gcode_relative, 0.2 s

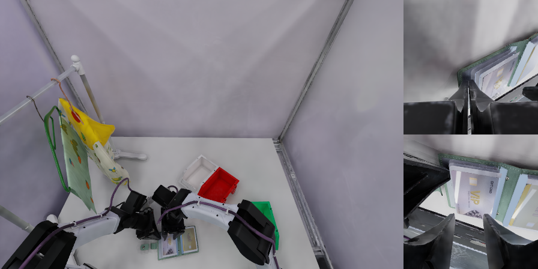R 164 67 59, -6 28 -96, 16 -95 -29, 33. L 176 120 15, 9 -53 -84, 15 -83 54, 0. Camera -59 -36 893, 68 -3 -73, -1 -100 3

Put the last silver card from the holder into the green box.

T1 G91 G1 X-0.5 Y0.1 Z-1.3 A-1.7 B0.0 C0.2 S31.9
T2 G91 G1 X0.0 Y0.0 Z0.4
